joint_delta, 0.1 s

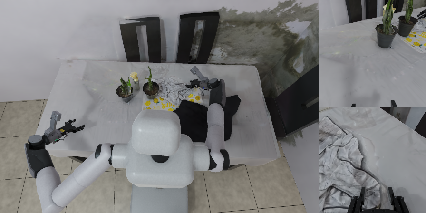R joints 45 16 -10 -41 -18 21 59, 646 -196 37, 48 52 -71, 73 -68 -1, 44. L joints 63 46 -57 -90 -39 5 -66, 247 528 130, 69 -41 -60, -49 -87 4, 70. Camera -153 -2 1198, 45 2 -89, 4 -100 0

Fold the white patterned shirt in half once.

R506497499512499494496499
